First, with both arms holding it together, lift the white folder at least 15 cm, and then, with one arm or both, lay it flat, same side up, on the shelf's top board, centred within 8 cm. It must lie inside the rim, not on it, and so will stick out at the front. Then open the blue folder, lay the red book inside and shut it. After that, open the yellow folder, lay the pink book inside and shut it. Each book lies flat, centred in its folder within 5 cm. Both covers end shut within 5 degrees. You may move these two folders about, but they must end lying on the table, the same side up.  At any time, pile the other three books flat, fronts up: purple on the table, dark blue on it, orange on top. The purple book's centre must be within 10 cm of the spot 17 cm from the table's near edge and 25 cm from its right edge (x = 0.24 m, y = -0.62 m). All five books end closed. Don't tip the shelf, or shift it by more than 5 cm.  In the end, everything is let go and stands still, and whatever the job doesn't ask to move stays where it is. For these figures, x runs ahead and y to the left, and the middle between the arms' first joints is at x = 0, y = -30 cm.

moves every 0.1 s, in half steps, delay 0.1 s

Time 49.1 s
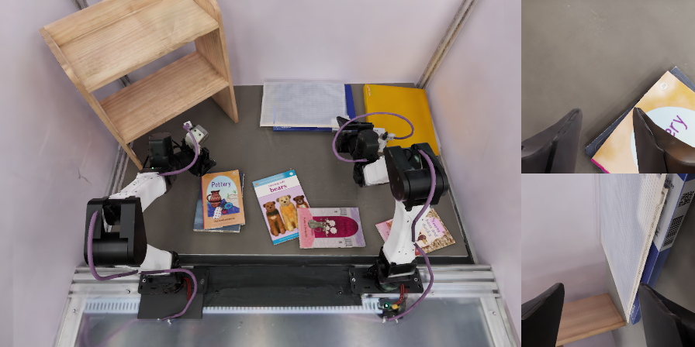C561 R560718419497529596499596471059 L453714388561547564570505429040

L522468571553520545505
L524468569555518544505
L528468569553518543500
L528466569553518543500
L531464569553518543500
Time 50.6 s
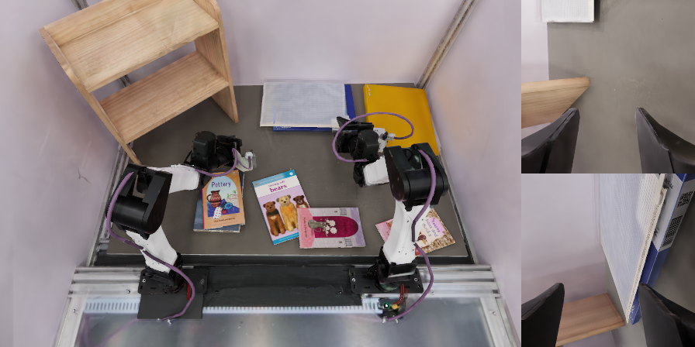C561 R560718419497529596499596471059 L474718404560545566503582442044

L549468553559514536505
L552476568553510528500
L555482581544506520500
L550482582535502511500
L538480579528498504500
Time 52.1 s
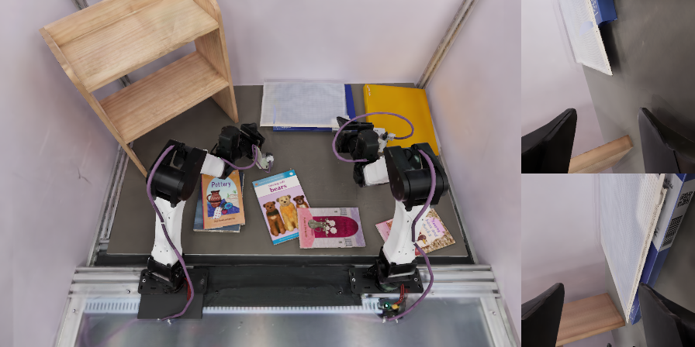C561 R560718419497529596499596471059 L488728423560540570476592468048

L505476531510492497500
L506474525510494497500
L502476523509492496500
L502476523509492496500
L502476523509492496500
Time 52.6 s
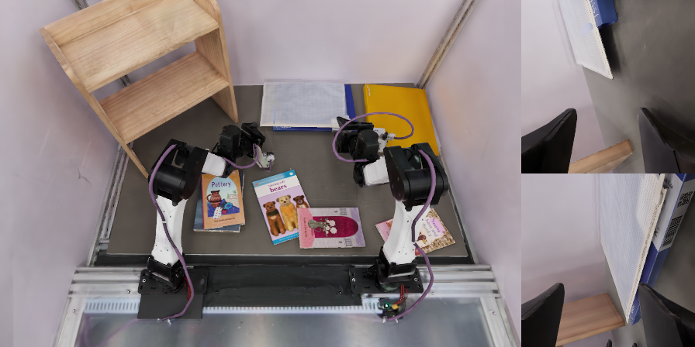C561 R560718419497529596499596471059 L489728425560539570476592468048

L503478520509494496500
L502480513508496497500
L502488506
L503496500
hold
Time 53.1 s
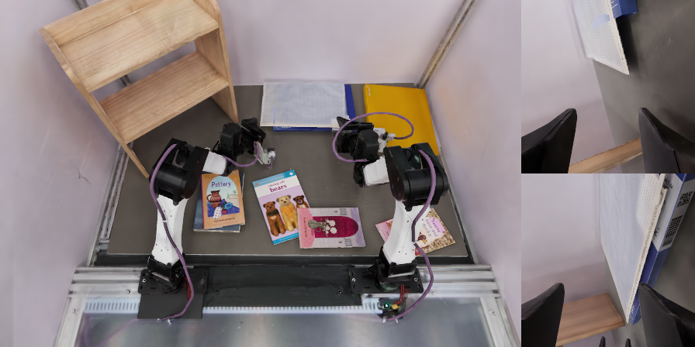C561 R560718419497529596499596471059 L488725428558536573478593472048

L504500499
L503502498
L505502496
L503502498
L503502498
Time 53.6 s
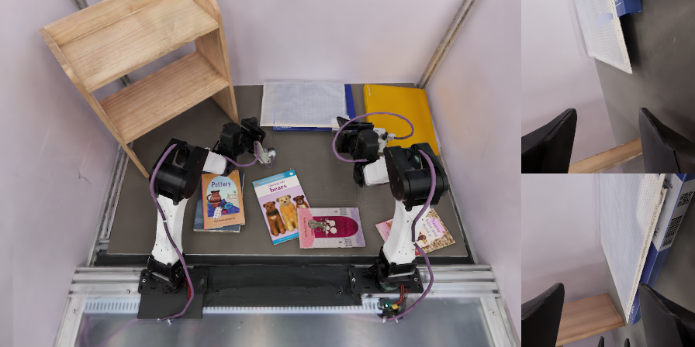C561 R560718419497529596499596471059 L488725428558535574478594472048

L502502499
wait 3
L510514507
L521526515
L529532523
L532530526
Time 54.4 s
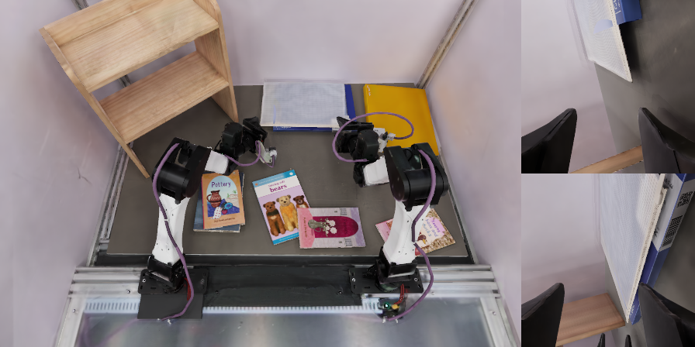C561 R560718419497529596499596471059 L491727429559535573479594472048

L529514533
L526504538
L524502539
L524508539
L515516524492498503500
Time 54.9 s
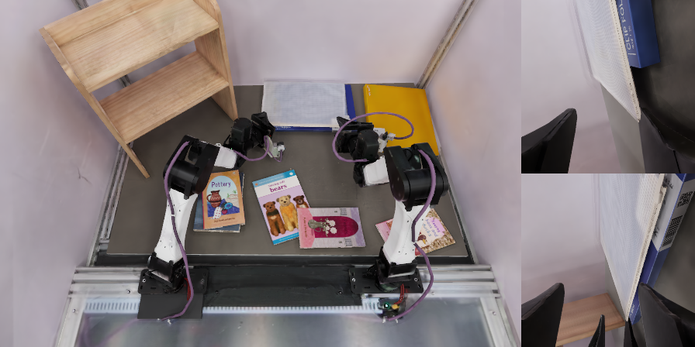C561 R560718419497529596499596471059 L498728437560533573480595475048

L504516509494498505500
L494516499494498505500
L493510498495498504500
L489506495504496492487
L488502494513496481487
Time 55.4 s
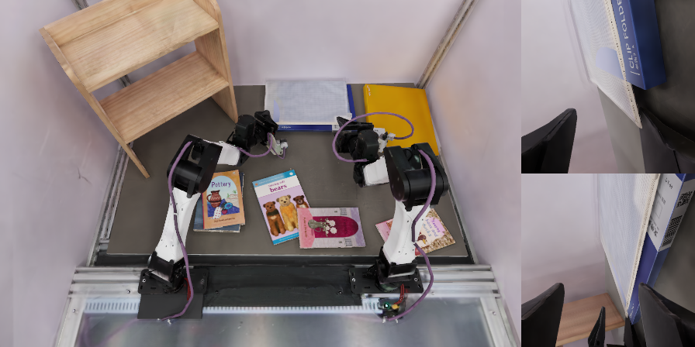C561 R561718419497529596499596471059 L500729439560534572479594473046

L486498491522496469476
L483500487526496464485
L484480492515496469478
L483452497503498478487
L486442501488498487481
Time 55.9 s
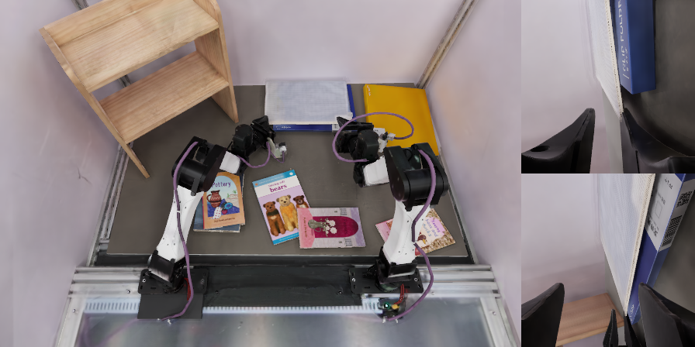C561 R561718419497529596499596471059 L499730438562520576493598480015

L487432502481500491489
L488432504486500495495
L486460501486500498500
L486488501490500500500
L486496501493500500500
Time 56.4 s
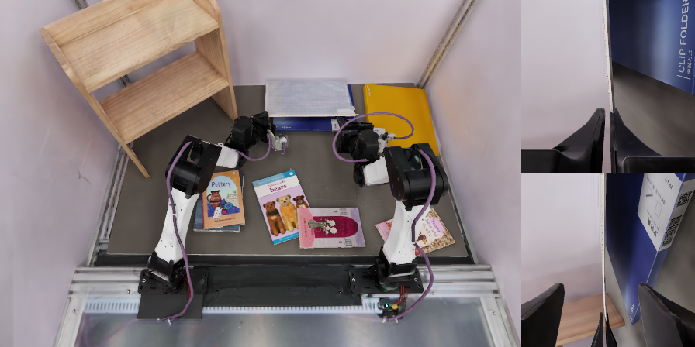C561 R561718419497529596499596471059 L500722438562520575498597475003

L486494501494500502498
L486494501
L486494501
L487496499
L493500498
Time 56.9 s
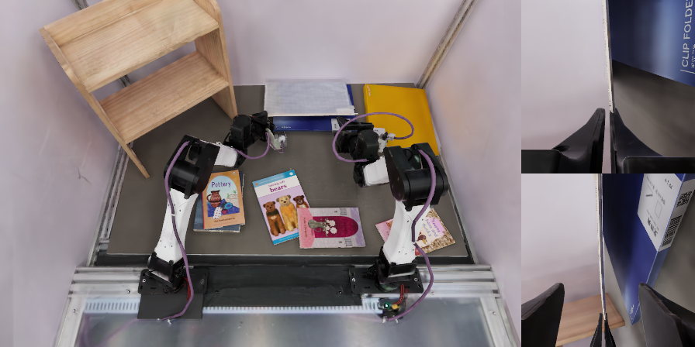C561 R561718419497529596499596471059 L499721438563522575499596473003

L496502498
L499504498
L499504498
L499504498
L499504498
L499504498
L499504498
L499504498
L499504498
L499504498
R501506524500500500490 L499504498
R501512549500500500490
R501516566500500500483
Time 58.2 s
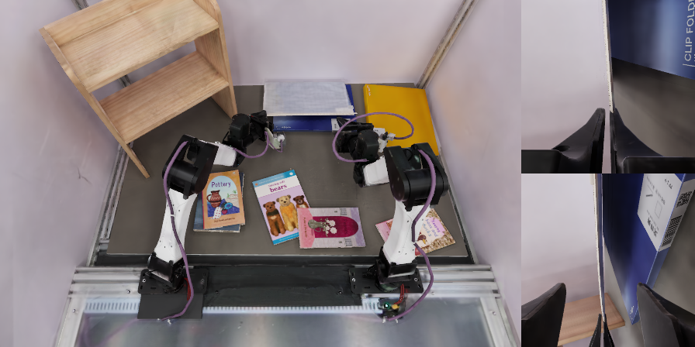C561 R561718420497529596499596471053 L498721438563523575498596472003

R500522572500500500490
R500526557497500500493
R498520538
R499516533497498500490
R499514533500498500490
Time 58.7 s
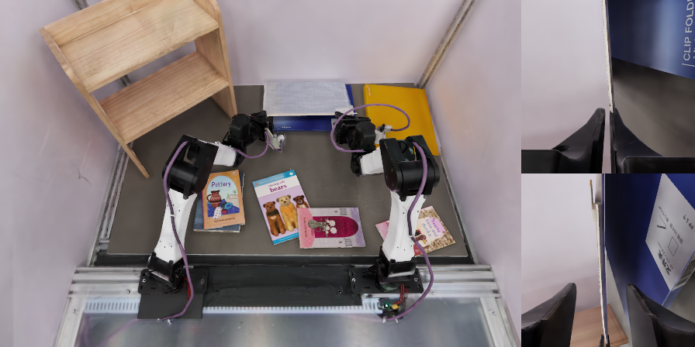C561 R561720430497528596499596472037 L498721438563523575498596472003

R500514534500500500492
R499518533
R498516528
R498512528
R498512528
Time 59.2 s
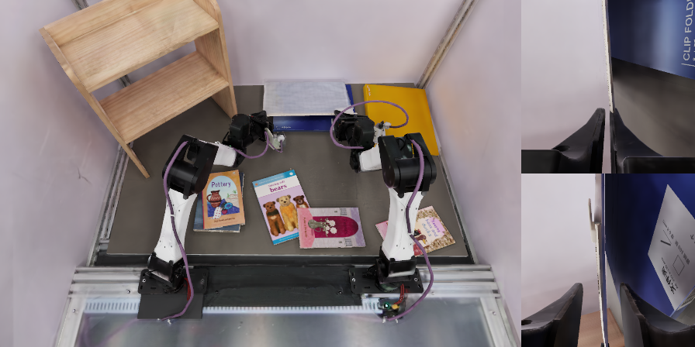C561 R561721434497528596499596472030 L498721438563523575498596472003

R499514526
R500514520499500498485
R501512514499500498485
R501510512499500498489
R501510512
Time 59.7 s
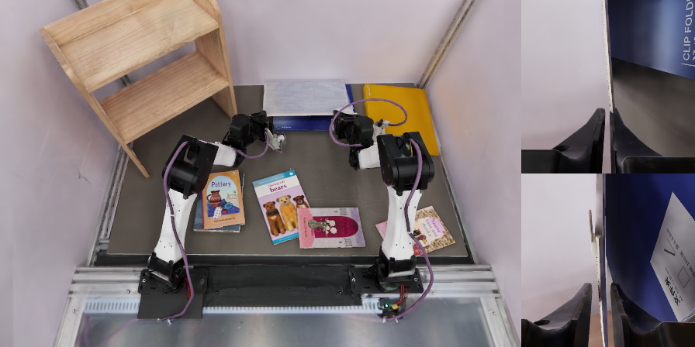C561 R561722436497528596499596472015 L498721438563523575498596472003

R501508512
R500508510
R499506506498500501485
R500502503500500500485
R498500501500500500492
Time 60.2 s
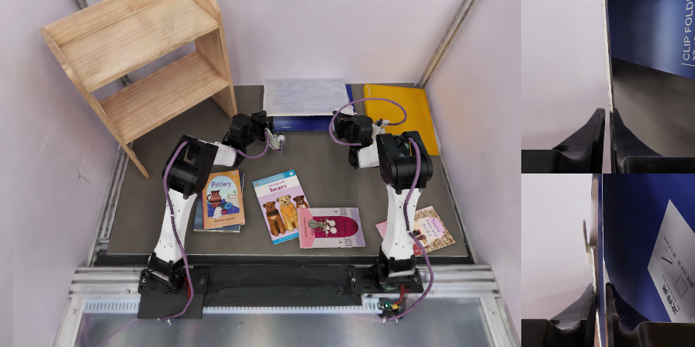C561 R561723437497528596499596472005 L498721438562523575498596472003

R499504498
hold
R499504498
R499504498
R499504498
hold
R502504499
hold
hold
hold
R499504498
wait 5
R500474490503500500498 L500470490504500499497
R501442482509500499498 L500440483510500497497
R500414473514500499498 L498412474516500498497
R502388466519500499498 L500386473520500497497
R505364469523502498498 L499364476525500497497
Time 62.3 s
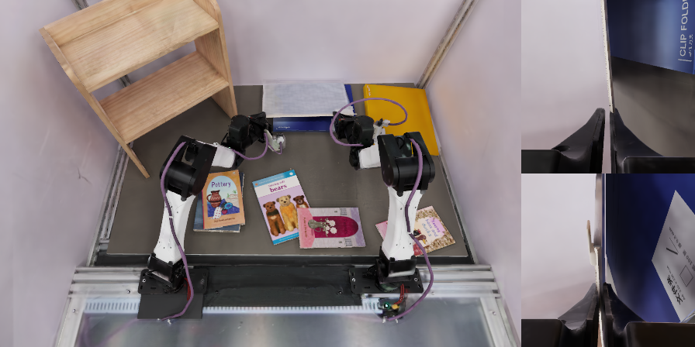C561 R561720435496528596499596472003 L498719435563523574497596472003

R506352474528502497498 L497352480529498496497
R506352471528502497498 L499354478529498496497
R506360468528504497498 L498362477528498497497
R505368466526504498498 L498370474528498497498
R504370465525504497498 L497372472526498498498
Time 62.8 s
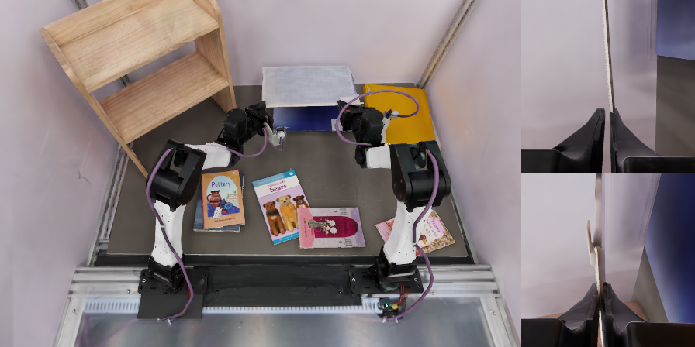C561 R561700431496517598499598483003 L498699430563514576499599483003

R503368463525504497498 L496372471526498498498
R503366463525504497498 L496370471526498498498
R504378465520504497518 L497380472522498499498
R504392468516504498518 L497392475516498498498
R502404472510504500535 L497404480512498499498
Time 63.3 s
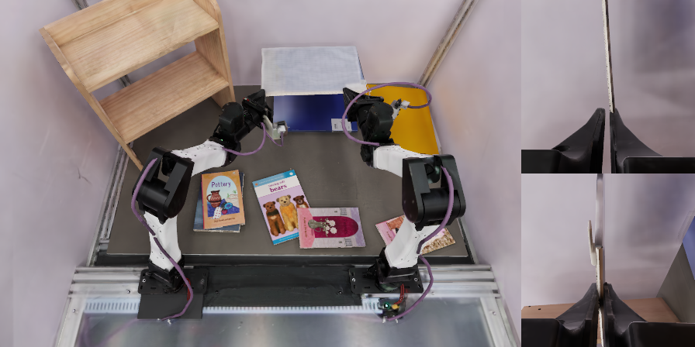C561 R561681426496507600501600493011 L498680426563506577499600493003

R500406473507502500521 L502402479510500497498
R499400461508502501519 L505392479512500496498
R498390447511502502506 L509376479514502495497
R498390427511502502500 L510370480517502493497
R498398412511502502500 L507376482517500493497
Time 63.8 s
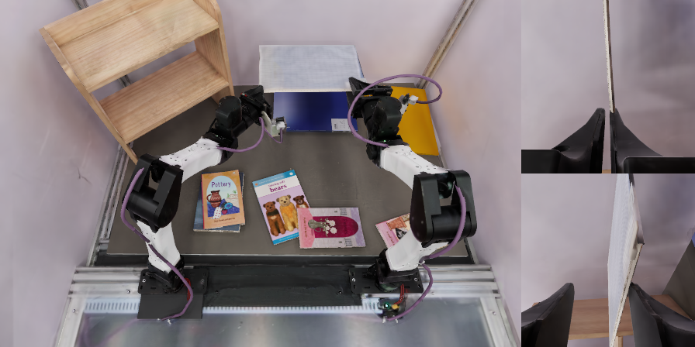C561 R562670421497508600502600492044 L497672423563509577497600491003

R495418405508500501500 L505392484515500494497
R494440400 L505406486511500495497
R495458405 L507400485512500493497
R496464406 L509386481517500493497
R495488446493500498500 L505358476519500491497
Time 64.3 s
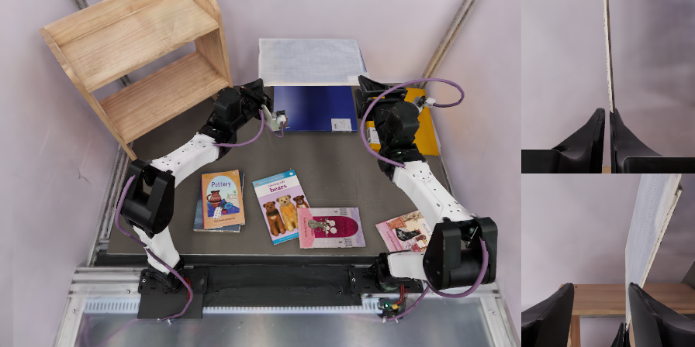C561 R563655405497502600502600498044 L497666422562511578496599490003

R495514486488498494500 L501338474520498490497
R494528509488498494500 L501356477520498490497
R493534525487496492500 L497356475519498491497
R495504516496496495500 L498386477514498492497
R497490522501496494500 L498380477512498493497
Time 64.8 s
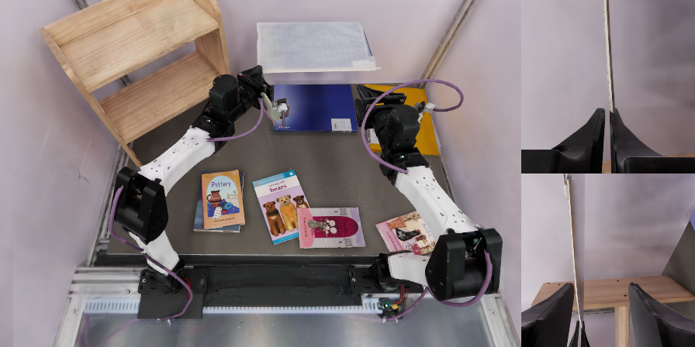C561 R562661403496512599506599488044 L497651420561508579497600492003

R498490528500494493500 L497364472514498492497
R499498536496494491500 L496344468516496491497
R501494524498494494500 L496360471517498490497
R499488513 L494384472516498491497
R499488516499494496500 L493390473512498493497
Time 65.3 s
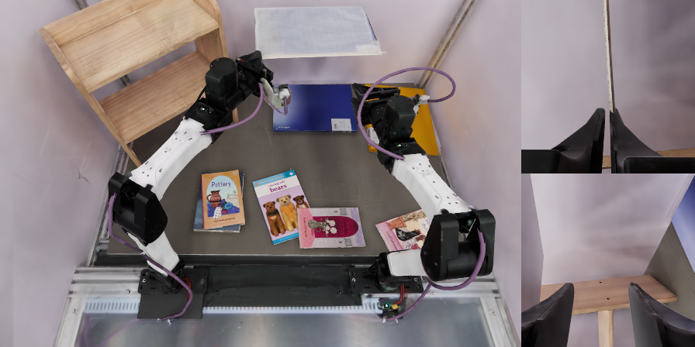C561 R562666408494520598512597481044 L496636417559507580497600493003

R500492527498494494500 L494380472512496493497
R501504539494492492500 L495354469514496492497
R501502529495494494500 L497374472514498492497
R502506526495492494500 L487392472511496495497
R501502529495492494500 L479414475506494498497
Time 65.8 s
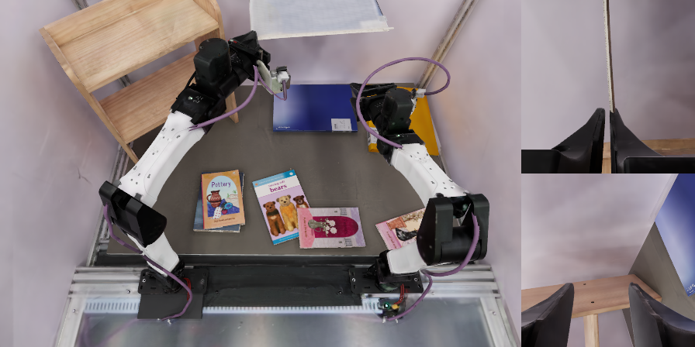C561 R562671414492527596516595474044 L494619414558504582499600496003

R504504536494490492500 L473412473503492498497
R504498529495492494500 L479418475508494497497
R503504528495492494500 L462434471508490497497
R502504526495490494500 L446458467506486498497
R505508534492490493500 L425460458506482498497
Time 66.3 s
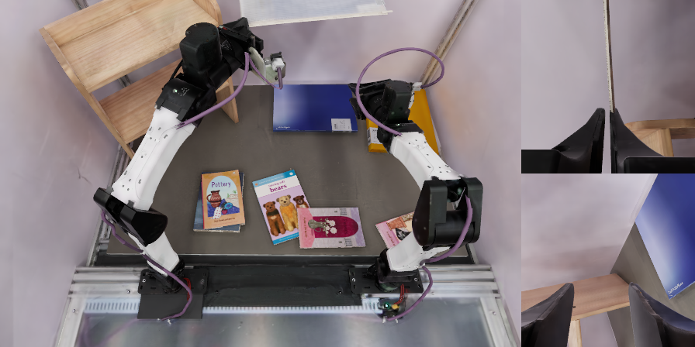C561 R564677420489535593522592468044 L490610410554505584498600495003

R504502526495492496500 L430446455511484495497
R506506525494492495500 L417436451514482492497
R506508525494490495500 L411442453514482492497
R508510534494488495500 L404460456511480495497
R507506527495490496500 L422466465511484495497
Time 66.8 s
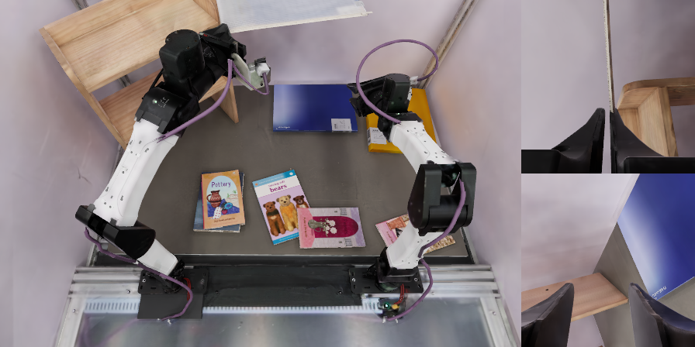C561 R566684427486544589528588461044 L476608402545507589497600493003

R508510524493490498500 L424462464511484495497
R507510522492490496500 L423462462511484495497
R510512530492488496500 L413466459511480495497
R508506524493490498500 L427466464511484495497
R510514520492490499500 L427462462514484495497
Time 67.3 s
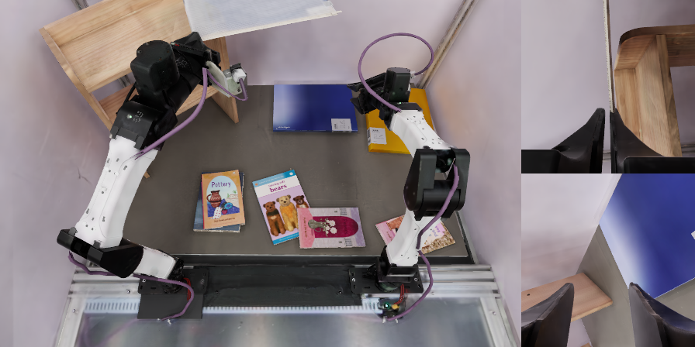C561 R568691432483552584532583455044 L461607396536507593498600493003

R509516519490488500500 L424462461512484496497
R512516526490488500500 L413470459510482497497
R510510520493490500500 L430468465510486497497
R511516515492488499500 L431470464512486496497
R509518513490486500500 L431474464510486497497
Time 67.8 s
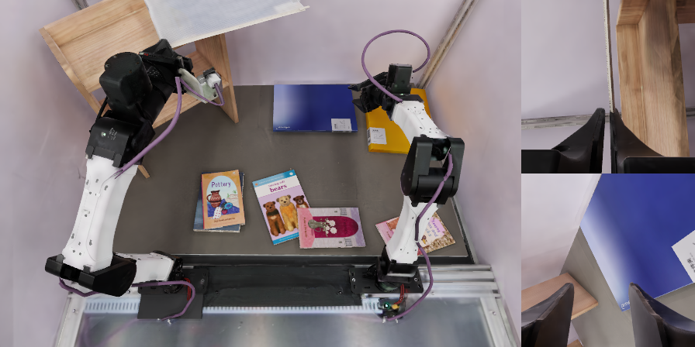C561 R571698436479559578535579450044 L448605390526506596499600494003

R515518521490486500500 L420482465509484499497
R512514516493488500500 L438478469510490497497
R514524509490488503500 L440482469510492497497
R514528509488486504500 L442488471510492497497
R516524515488486504500 L439492475509490499497
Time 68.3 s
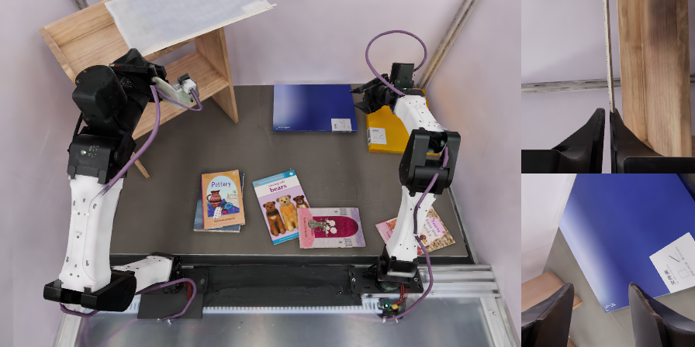C561 R574706439475565571539574446044 L433606384515505599500600495003

R521534512486484505500 L437494474510490500497
R520538503485484506500 L445494476512492499497
R516534498486484508500 L449494481512494499497
R506518495490488507500 L472482488514498499497
R502510493492488506496 L478484494513498501497
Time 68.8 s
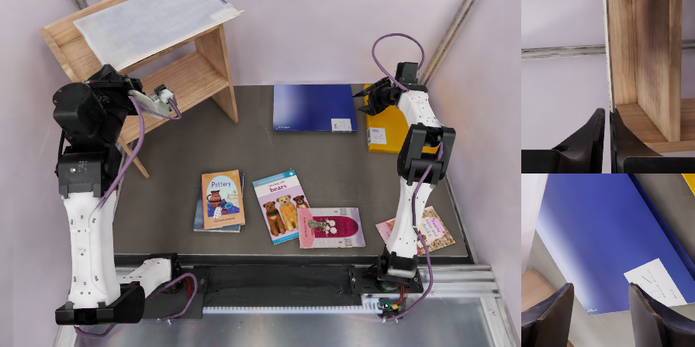C561 R580717442468572562542569441044 L418610378503506600501600494003

R501502494495490506500 L483486500513500501497
R504498499498490507500 L477488499510498500497
R502500499498492507500 L476488498510498500497
R503502498496494508500 L483482497511500502497
R503498498498494507500 L489480495513500501497
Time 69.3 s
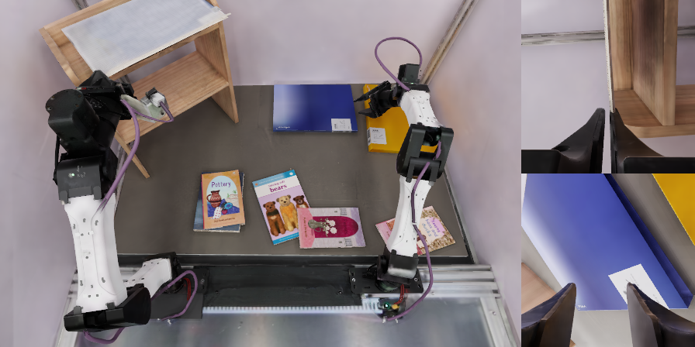C561 R581721442464574557543567440041 L413613377500507600501600493003

R502494499498494507500 L491474494514500502497
R500492500499494506500 L491470494516500501497
R500492500499496506500 L489468495517500503497
R499490498 L493466498517502503497
R496486498 L500462500517504503497
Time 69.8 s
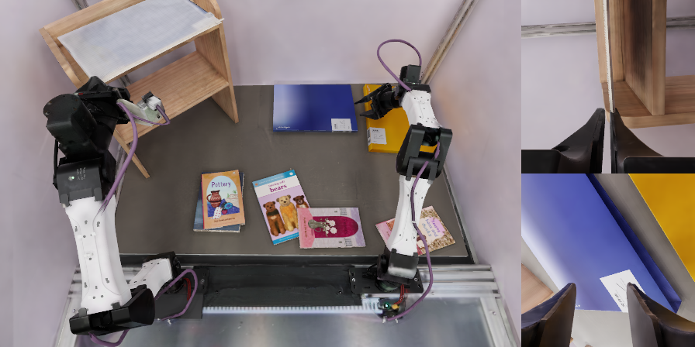C561 R583724441462575554543566439041 L410616376497509600502600491003

R496482501 L503458500517504503497
R497480502 L506456501517504503497
R497480502 L504458499517504503497
R497480502 L503458500517504503497
R497482502 L503458500517502503497
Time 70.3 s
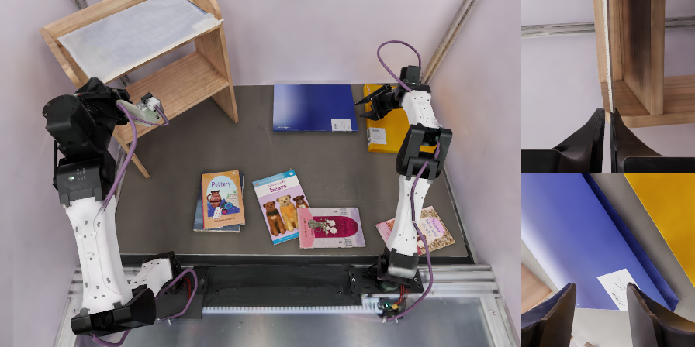C561 R583724441461575553543566439041 L410616376498508600502600492003

R498484504 L502464499514502502497
R500486503 L502474499511500502497
R498490501 L502484499506500501497
R500494500 L502490499
hold
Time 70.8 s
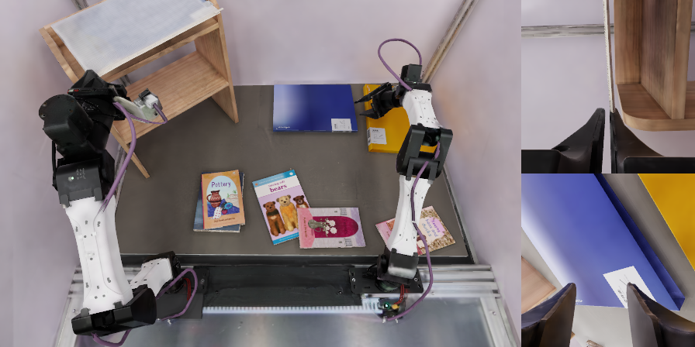C561 R582722441460574554543568440041 L410611377499501600501600499003

hold
hold
hold
L498506501
L498508501
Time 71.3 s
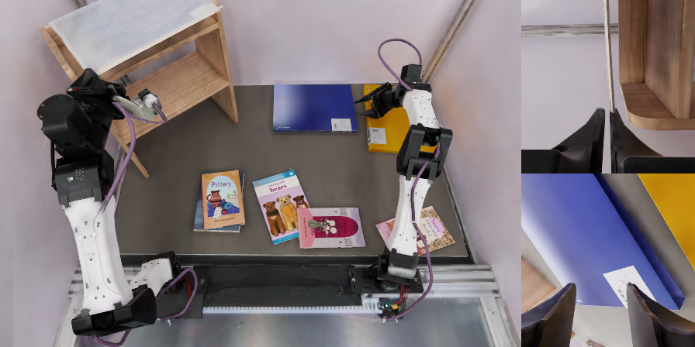C561 R582722441460574554543567440041 L410610376499500600500600500003

L498508501
L498508501
L500508500
L500506500
L500504500
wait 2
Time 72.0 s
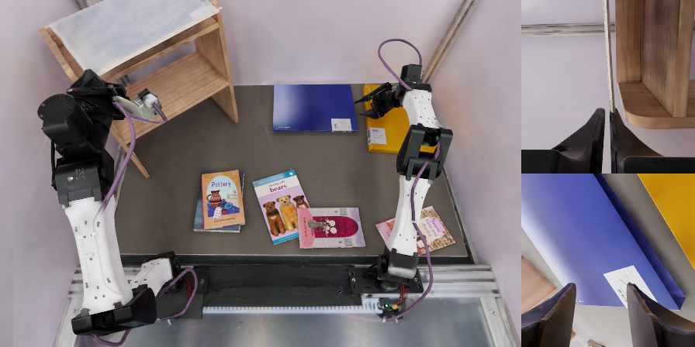C561 R582722441460574554542567440041 L410611376498501600501600499003

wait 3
R498520497 L496506508502506499497
R498544494500498500500 L490514517502510499497
R494564492 L488530521502512499497
R494570495 L489544523500510500497
R476546498512492503500 L499560518500510500497
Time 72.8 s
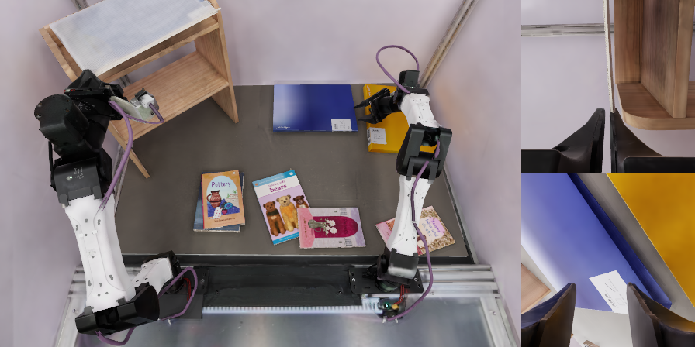C561 R582728439459575552542566437041 L408613378500502600501600498003

R458522501520488507500 L504558509503508500497
R443500500524486509500 L503548500507506502497
R434498498525486511500 L502540496510504503497
R423498497524482512500 L500532497510502503497
R413496497525478517500 L497530500508502504497
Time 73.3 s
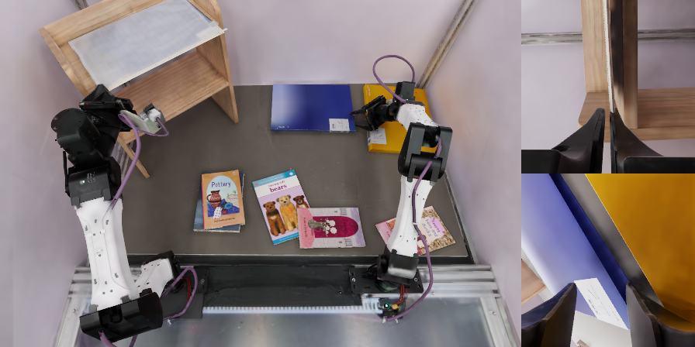C561 R578733437454569557541573445040 L409625379503504600502600496003

R409496495523474518500 L497522500507502502497
R410498492520474517500 L497516502
R427500492517478513500 L497510500
R433498490516478515500 L497508500
R440500489517478517500 L497510500
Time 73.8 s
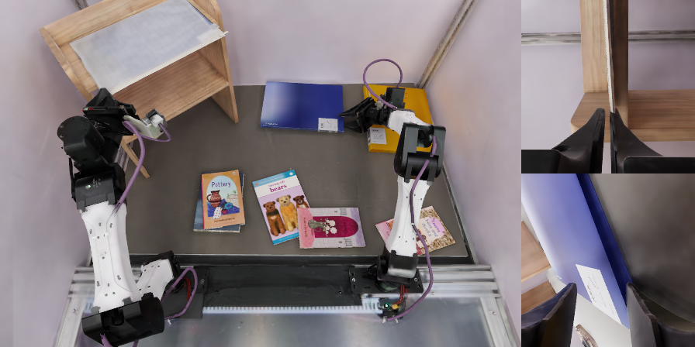C561 R567732436442557558539582458039 L409627379504501600502600499003

R443500490519478519500 L496510501
R450500492516480515500 L497508500
R450502492515480517500 L498504501
R452506493515478517500
R452512488514478519500
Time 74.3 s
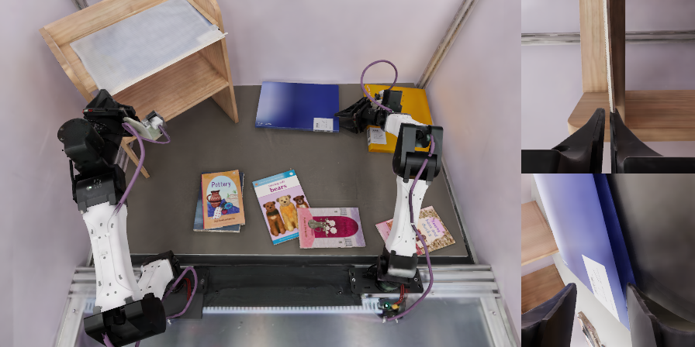C561 R562729436434548558536588469040 L409628379504500600501600500003

R451520487513478521500
R451526484510478520500
R457528485506482515500
R462526486505484511500
R468524486503488508500
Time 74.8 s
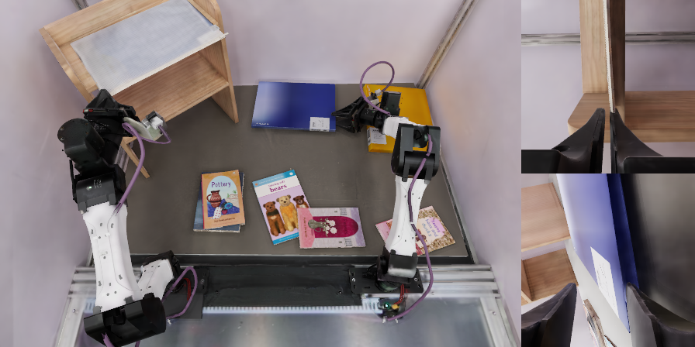C561 R559728436427539556530592476040 L409628379504500600501600500003

R470526490502490506500
R472530488499490506500
R472532488498492504500
R475530486497492502500
R483520490497496502500
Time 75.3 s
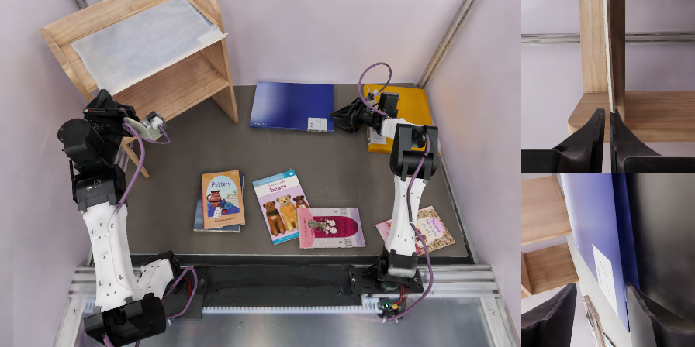C561 R557730435425537555529593478040 L409628379504500600501600500003

R495506496
R504500502
R508502501
R507502502
R507502502
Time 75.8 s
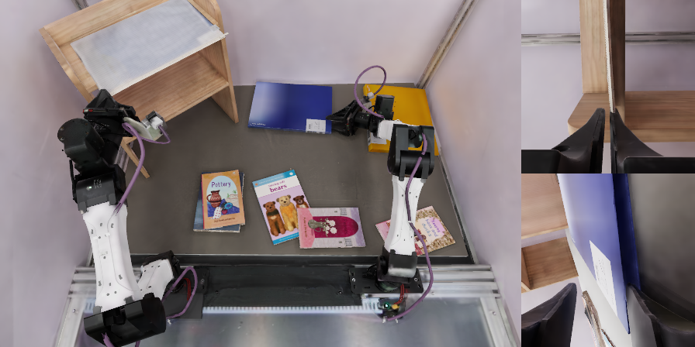C561 R554731434423536553529593479040 L409628379504500600501600500003

R507502502
R507502502
R507502502
R507502502
R506502501
R503502500
hold
L500500500498500501514
L500500500498500501512
L500500500498500501511
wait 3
L500500497499500498515
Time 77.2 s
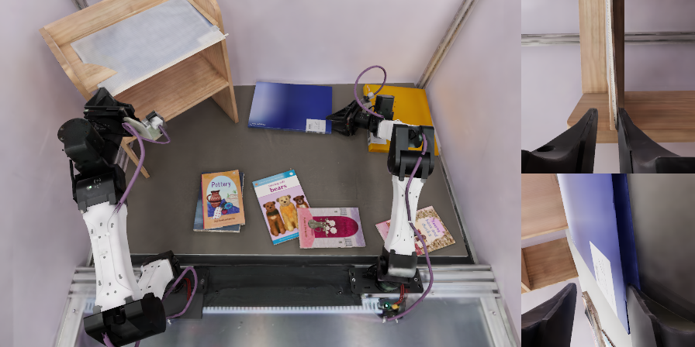C561 R555731434423536553529593478040 L409628380504500600501600499014

L500500497499500498515
L500500497499500498511
hold
hold
L500496497
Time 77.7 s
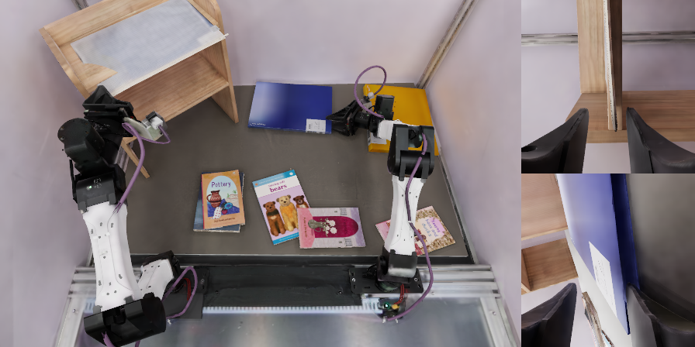C561 R555731434423536553529593478040 L409629380504501600501600499029

R500498500501496502489 L502494499501500502515
R499496498504494505489 L502494499501500502515
R497494500505494506482 L500496470501500502511
R494488499509490509489 L498498440
R496486501509492509492 L500500443
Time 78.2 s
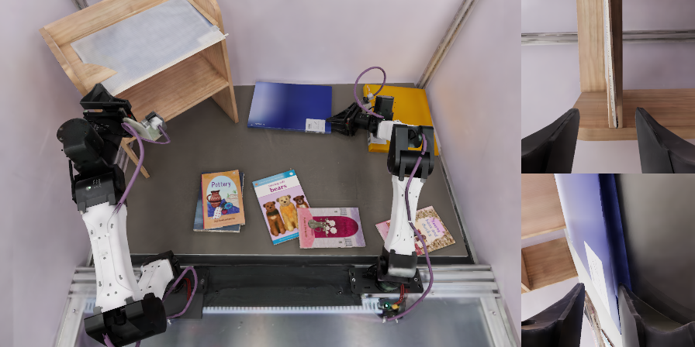C561 R554732434423536552529593478023 L408628378503501600501600499044

R496482501509490509489 L506508434
R497480502510490510489 L510528439493508498500
R497480502509492509493 L502542462489506495500
R498482504509494509491 L510568480475506483500
R499482506506496505492 L526590498463508470500
